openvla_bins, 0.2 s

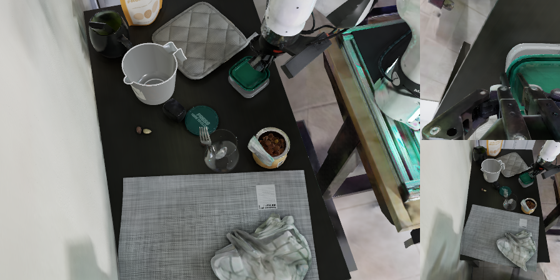R 140 -195 1179, -11 30 95, -75 60 -28, 14. Camera 1039, 0 -43 -90

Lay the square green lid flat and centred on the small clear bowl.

126 130 127 127 128 128 0
